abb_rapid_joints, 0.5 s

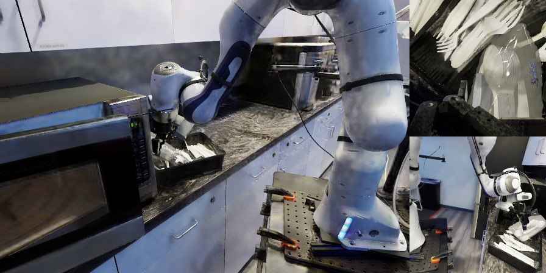R joints -13 18 5 -125 -45 154 32, 613 -106 92, 25 -32 -91, 8 95 -31, 87. Camera 232 618 497, 26 -87 -41, -96 -28 -1
MoveAbsJ [-12.7,17.9,4.8,-124.9,-45.4,154.4,31.9], vmax, fine, tool0;
g_MoveTo 87.4;

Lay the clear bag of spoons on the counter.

MoveAbsJ [-12.3,20.1,4.5,-122.5,-45.7,154.6,32.2], vmax, fine, tool0;
g_MoveTo 87.3;
